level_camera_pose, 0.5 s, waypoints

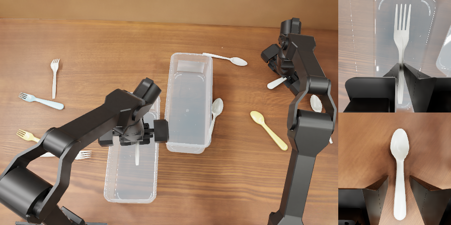R 401 794 526, 33 92 19, 50 0 -87, 38. L -91 759 279, 0 100 5, 100 0 7, 6. Camera 808, 0 90 44, 100 -1 0
R600698382533592519550500413038 L477690320500600505600500507006

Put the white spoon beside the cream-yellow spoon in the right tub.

R600698382533593519550500413000 L477691320499600505600500507021
